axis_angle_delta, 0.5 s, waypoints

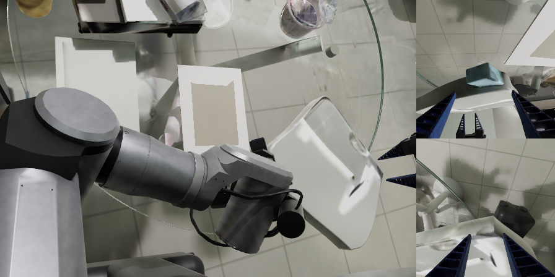R 211 -532 56, -2 18 -98, -94 -33 -4, 53. L 210 -206 54, 20 -53 -82, 97 23 8, 92. Camera 147 195 720, 19 -37 -91, -8 -93 36

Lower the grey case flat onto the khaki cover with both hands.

right position: 0.1 0.4 -2.3; rotation: -0.55 -0.81 0.19 0.3; gripper: 5.4
left position: 0.1 -0.4 -3.6; rotation: -0.82 -0.57 -0.04 0.1; gripper: 8.6
